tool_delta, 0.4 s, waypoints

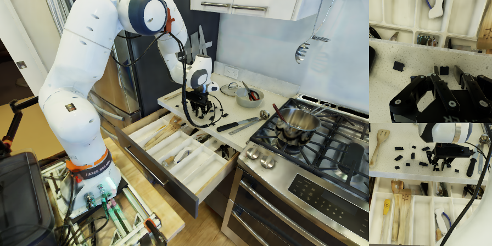R 83 620 858, -1 100 0, -80 0 60, 36. Camera 638, -1 62 79, 100 1 0

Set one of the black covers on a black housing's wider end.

R496499504500498500501
